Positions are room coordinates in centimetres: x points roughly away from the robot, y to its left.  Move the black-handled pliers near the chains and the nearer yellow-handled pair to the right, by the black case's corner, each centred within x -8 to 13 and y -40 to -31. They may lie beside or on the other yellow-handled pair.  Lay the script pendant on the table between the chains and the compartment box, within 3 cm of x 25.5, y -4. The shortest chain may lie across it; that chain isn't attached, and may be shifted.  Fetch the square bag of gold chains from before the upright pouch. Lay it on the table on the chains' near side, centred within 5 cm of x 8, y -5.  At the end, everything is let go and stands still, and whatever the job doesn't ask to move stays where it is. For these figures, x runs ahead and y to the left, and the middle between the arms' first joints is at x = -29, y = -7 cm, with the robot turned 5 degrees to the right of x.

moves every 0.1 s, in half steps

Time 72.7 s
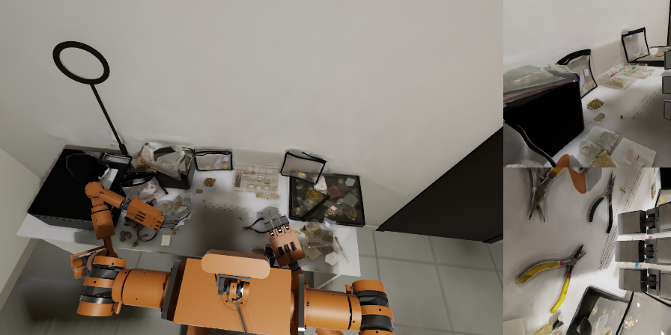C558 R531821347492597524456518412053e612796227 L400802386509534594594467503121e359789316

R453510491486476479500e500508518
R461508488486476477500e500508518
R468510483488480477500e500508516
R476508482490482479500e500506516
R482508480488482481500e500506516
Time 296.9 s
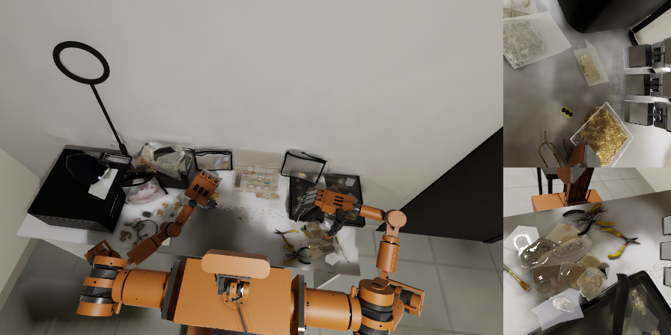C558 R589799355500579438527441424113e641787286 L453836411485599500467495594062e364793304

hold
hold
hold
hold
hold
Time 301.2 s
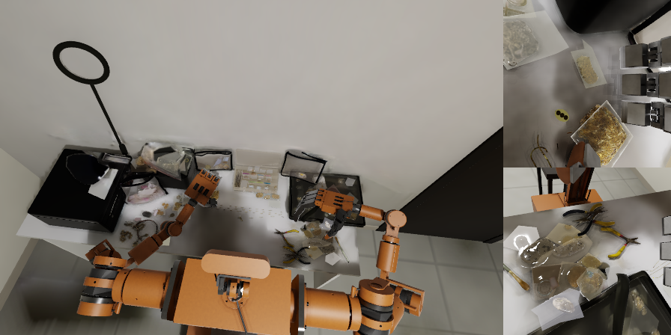C558 R589799355500579438527441424113e641787286 L453836413484599501465494594056e365794305

L501500506
L502502504
L500500504500498500500
L501500506
hold
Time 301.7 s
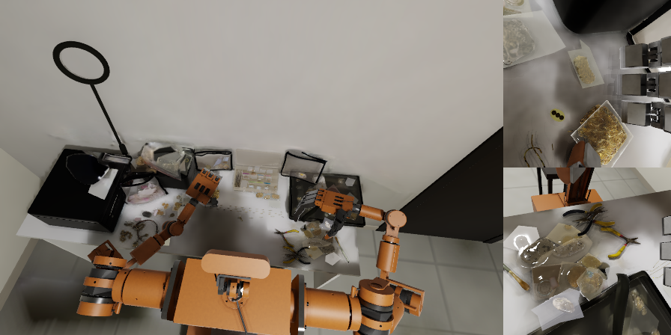C558 R589799355500579438527441424113e641787286 L454836414484599501464494593056e368795304

hold
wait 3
L504500498500490500500
L510500497500482500500
L517502492498474496500
L519500492500470498500
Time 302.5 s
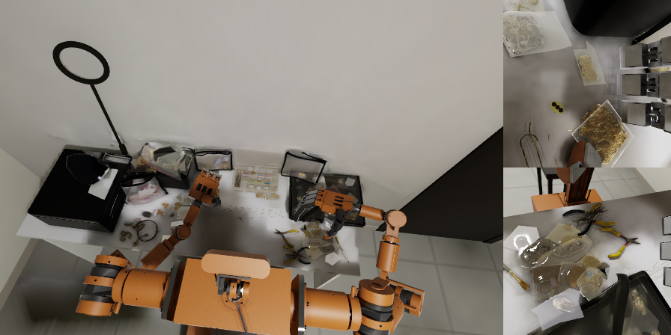C558 R589799355500579438527441424113e641787286 L455836413483599499451492587056e382800296

L525502489500468496500
L523500492500466498500
L525498491500466498500
L525500493500464498500
L522498496500464498500
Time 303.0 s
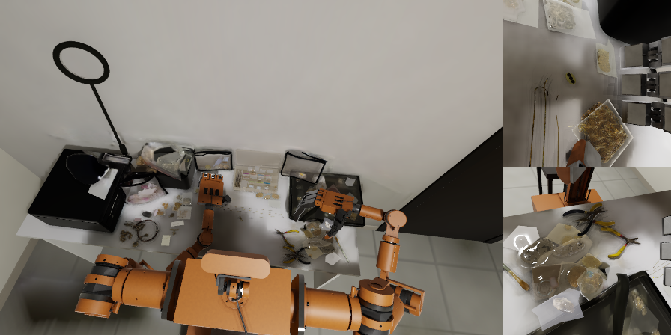C558 R589799355500579438527441424113e641787286 L461836412484599494426492567056e409802289

L523498494500466498500
L521498494500468500500
L520498496500470500500
L518498498500474500500
L516496498500478500500e542476538
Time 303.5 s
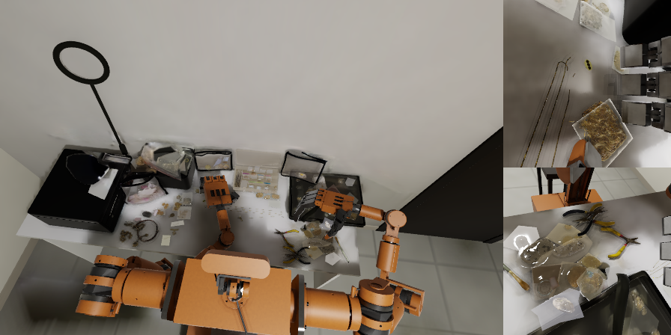C558 R589799355500579438527441424113e641787286 L465836410486599490411492544056e429796293

L510494499502490500509e511488531
L504494502502498502509
L500484502500500502514
L500476502500500500515
L498472504497500494523e487504509
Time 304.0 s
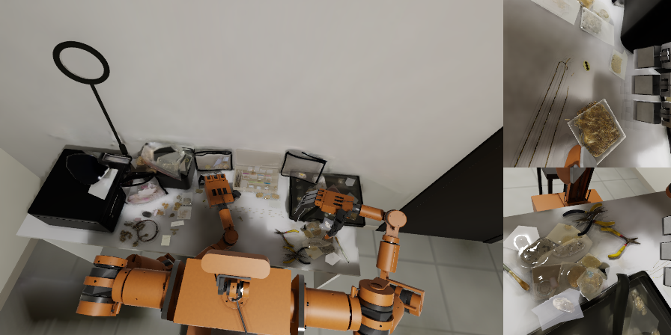C558 R589799355500579438527441424113e641787286 L466833410487599489409492542085e431794296

L493468507495498488519e483506512
L493468509497498486523
L493474507495498486517
L496484504497498492505
L500496500e495500509
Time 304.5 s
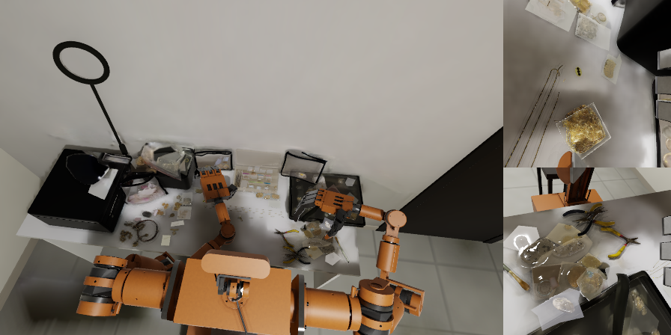C558 R589799355500579438527441424113e641787286 L464826412496599486408502540114e429795297

Le493502509
hold
hold
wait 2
L500496502500502502500e498500500
L501486506503506506500e496502498
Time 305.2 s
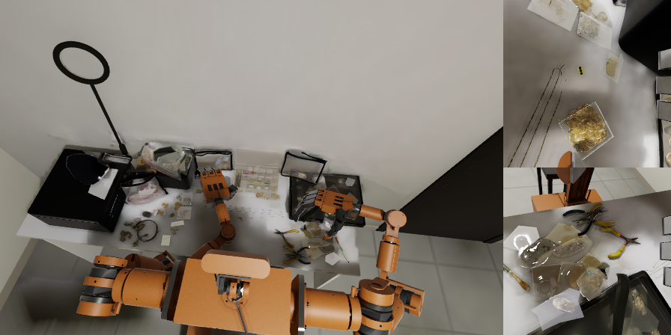C558 R589799355500579438527441424113e641787286 L465826412495599486409501541114e428795297

L501474512507510513500e492504497
L502462516510516523500e488506497
L504450518513522531500e483508496
L508438517518524538500e479510494
L510430515521526546500e477510492
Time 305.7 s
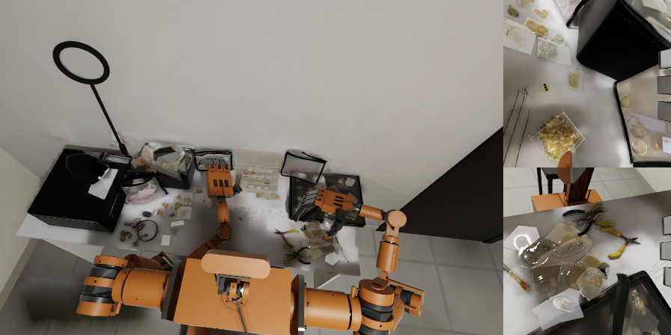C558 R589799355500579438527441424113e641787286 L466813417467594502421471555114e424797296

L511424511521528554500e473512491
L517420506522530562500e469512491
L522418500525528570500e467512489
L527418489528526576500e465512489
L530422481528524580500e463512488
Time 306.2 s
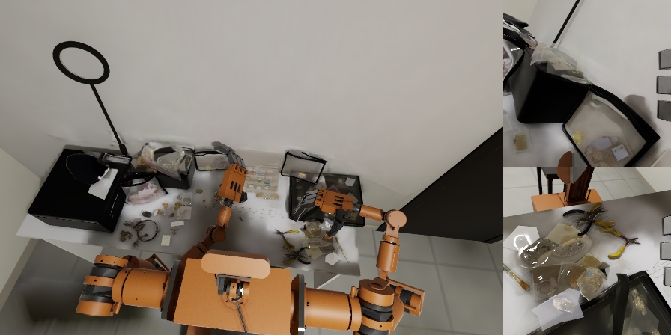C558 R589799355500579438527441424113e641787286 L471791417422553534472422557114e416800294

L534428475531522585500e460510486
L535438466531520591500e458510486
L536452460532514595500e458508484
L534464456532510595500e460508486
L532476457532508595500e458506486
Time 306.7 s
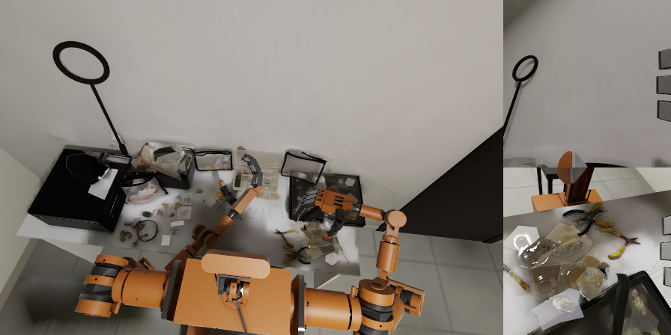C558 R589799355500579438527441424113e641787286 L480776407420465548553421531114e406802290

L526490457530504596500e458506486
L516502462529500594500e458504486
L505506465532496595500e458502486
L497518472527494586500e462502486
L486522477526492584500e463500488
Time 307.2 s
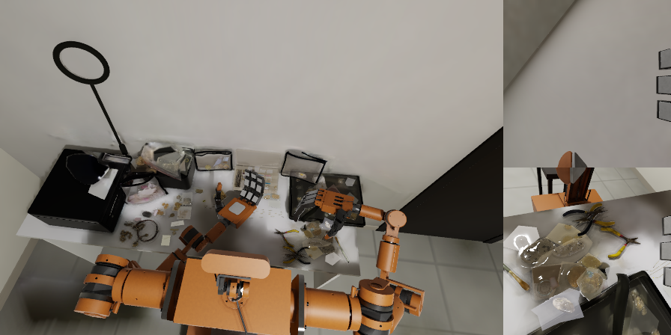C558 R589799355500579438527441424113e641787286 L483777398478407529597483518114e395803286

L474522484522488578500e465500487
L467522491519486570500e469498489
L461516494518486564500e469498491
L457514496516486559500e471498491
L458510498513486551500e475498490
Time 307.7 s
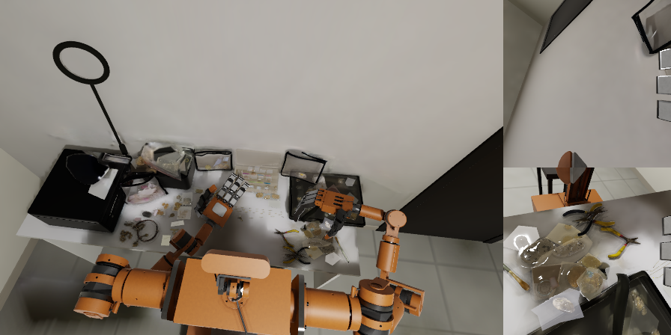C558 R589799355500579438527441424113e641787286 L473782396535407514587537532114e388803284

L460508500510488539500e481498492
L466504499507490531500e483498496
L476502498504492522500e488498497
L486500499503494512500e494500499
L494500501e498500498
